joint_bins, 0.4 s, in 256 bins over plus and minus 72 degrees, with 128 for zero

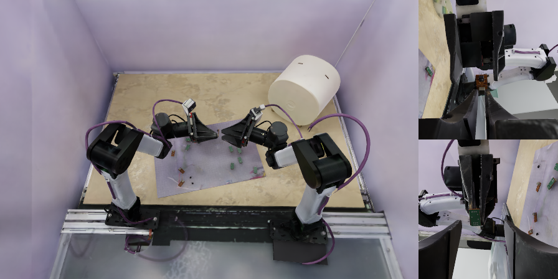R joints 21 106 34 74 -50 85, 302 -24 168, 32 95 2, 11 -1 -99, 54. L joints -21 106 37 74 57 -84, 292 19 178, 21 -98 4, -17 1 99, 7. Camera -139 -23 915, 48 7 -87, 8 -100 -3

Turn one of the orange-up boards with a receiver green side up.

130 129 129 129 130 128 159 128 128 128 128 128 128 0
